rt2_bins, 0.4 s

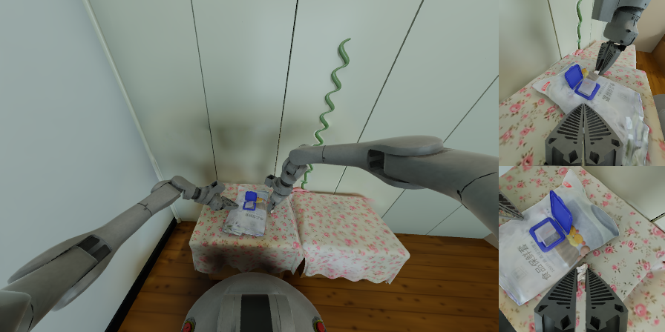R 580 -107 18, 18 17 -97, 68 -73 0, 20. L 577 91 40, 27 -70 -66, -93 -36 0, 0. Base. Camera 41 25 655, 84 -1 -54, 0 -100 1

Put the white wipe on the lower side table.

0 129 126 128 126 127 128 236 128 128 128 128 128 128 255 128 128 128
